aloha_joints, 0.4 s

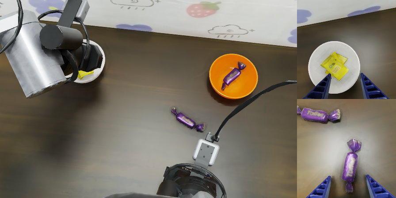R joints -5 -13 51 -121 22 94 -27, 270 -88 32, 51 -12 -85, -23 -97 -1, 55. L joints -55 58 -54 -102 49 66 40, 487 190 132, 49 -9 -87, -18 -98 0, 47. Camera 133 4 880, 33 4 -94, 12 -99 0
[-0.961, 1.017, -0.945, -1.777, 0.847, 1.144, 0.705, 0.45, -0.083, -0.233, 0.882, -2.110, 0.391, 1.640, -0.472, 0.53]

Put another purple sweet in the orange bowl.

[-0.961, 1.017, -0.945, -1.777, 0.847, 1.144, 0.706, 0.47, -0.115, -0.240, 0.883, -2.066, 0.376, 1.630, -0.444, 0.52]
